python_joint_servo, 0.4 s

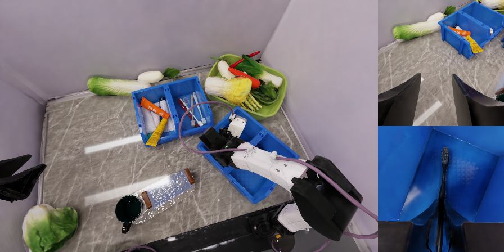R joints 29 102 54 -26 45 61, 338 -226 34, 54 -51 -67, -65 -76 6, 12. L joints 36 76 71 -32 73 35, 334 366 308, 76 -63 -17, -64 -77 0, 50. Camera 140 -4 758, 39 -10 -91, -25 -97 0
right.servo_j([0.502, 1.774, 0.946, -0.446, 0.790, 1.062])
right.gripper.move(0.012)
left.servo_j([0.629, 1.326, 1.232, -0.551, 1.268, 0.609])
left.gripper.move(0.050)

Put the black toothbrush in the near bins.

right.servo_j([0.512, 1.788, 0.904, -0.327, 0.844, 1.078])
right.gripper.move(0.000)
